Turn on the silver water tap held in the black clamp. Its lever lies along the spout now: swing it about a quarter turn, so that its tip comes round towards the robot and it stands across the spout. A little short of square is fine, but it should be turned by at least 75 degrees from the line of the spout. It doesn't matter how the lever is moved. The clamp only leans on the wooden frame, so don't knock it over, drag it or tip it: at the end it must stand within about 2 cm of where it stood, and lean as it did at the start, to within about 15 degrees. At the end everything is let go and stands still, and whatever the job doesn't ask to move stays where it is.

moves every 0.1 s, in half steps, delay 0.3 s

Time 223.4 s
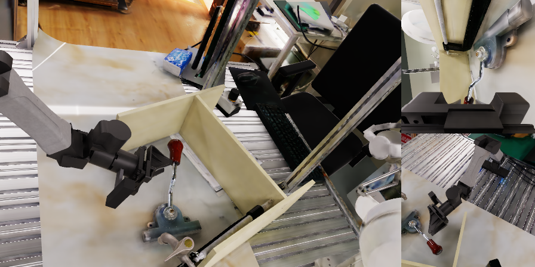C544 R540677388596529502470596500037

R534490503511504496500
R526482501509502495463
R518480499507502496463
R512484497503502498477
R510492497502502499494
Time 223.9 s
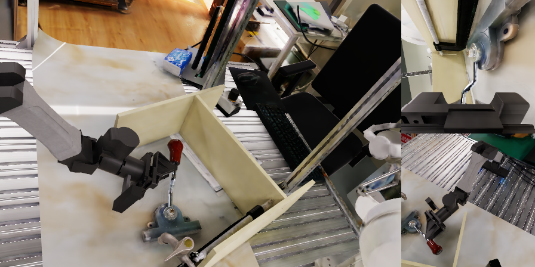C544 R546682389595531502469595505030

R509492495502502499494
R509492495502502499494
R510492497
R508492498
R507492500501496497494
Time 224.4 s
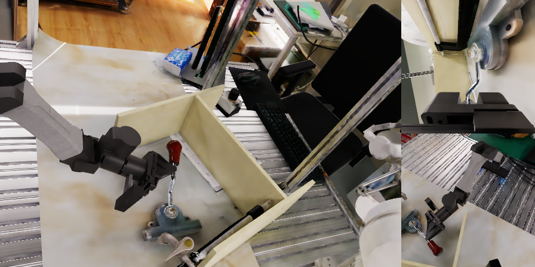C544 R546681389595530502470595507007

R505492501501494497494
R508490502501488497494
R510490501501482497494
R511490503501474497494
R511490503500468496494
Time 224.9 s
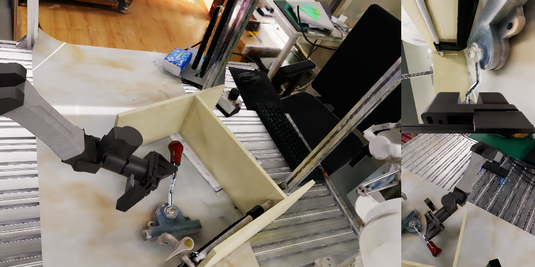C544 R547681389595531502469595507006

R511490503500466496494
R511488503498466497494
R510488501497466495494
R508488502497466495494
R507488500497466495494
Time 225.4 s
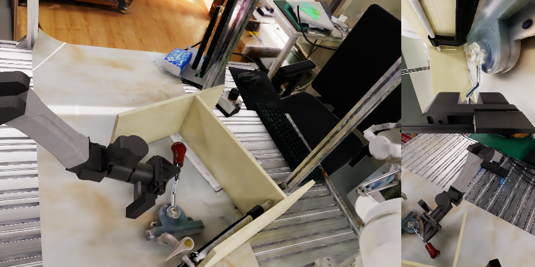C544 R549681390594531516468595505006

R505486501497468495494
R504486502499472494494
R503486501499476494494
R503486501498480492494
R502486499498484492494
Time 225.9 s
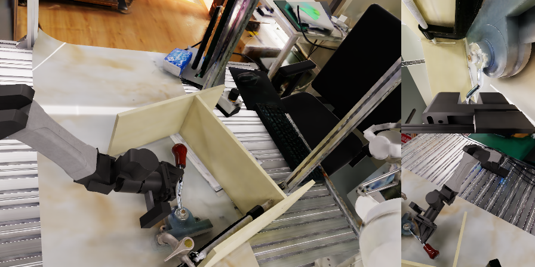C544 R552682389589532532466594500006

R500484500498488492494
R500484500498492492494
R500484500498494492494
R502484499498494492494
R502484499499496494494
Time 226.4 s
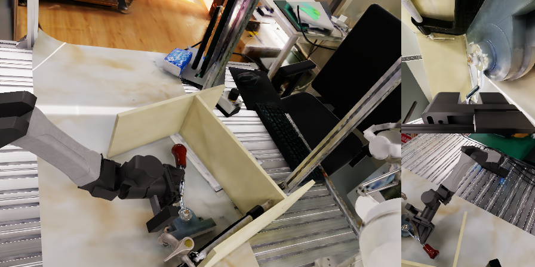C544 R552682389586532540467594498006

R503484498499498494494
R503484498
R503484498
R503484498
R503484498
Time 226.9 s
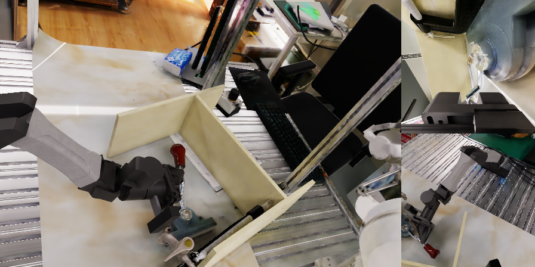C544 R552682389585531541467594496006

R503484498
R503484498
R503484498
R503488498500500496514
R503490498500500496511
R503490498500500496510
hold
R486514499502500508500
R479510496502500508500
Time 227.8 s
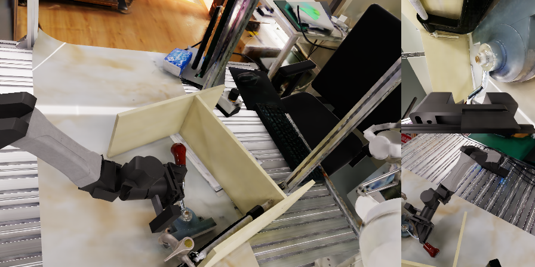C544 R552680389587528541471596495019

R465506488502500508500
R452500482503500510500
R452484475490500503500
R459474471477498497500
R464476471466496495500
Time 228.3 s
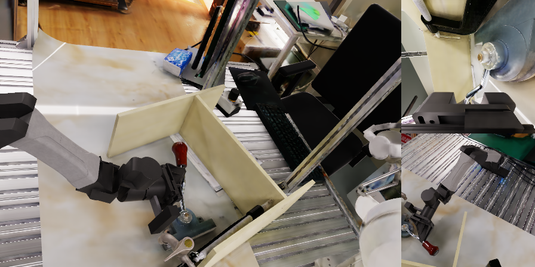C544 R550680388587528541472596495017

R465480470461496493500
R464498471456496496483
R463516469453498500483
R463532466450500502500
R464542463449500505500
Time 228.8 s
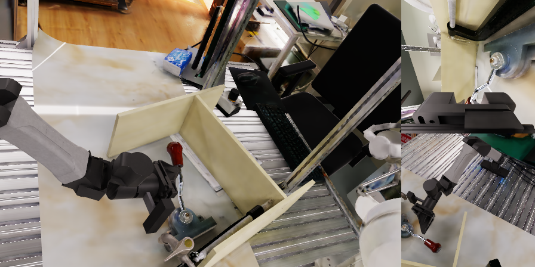C544 R545673383588526539481596480010

R467542461448500506500
R470540458448500506500
R470536455448500506500
R470534455448500506500
R469534456446500507500
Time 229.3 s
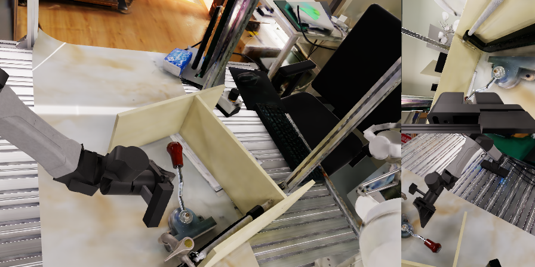C544 R543672377590528533491587452000

R469536456447500509500
R468536459448500510500
R470538458449498512500
R467542457449498512500
R467544457450498514500
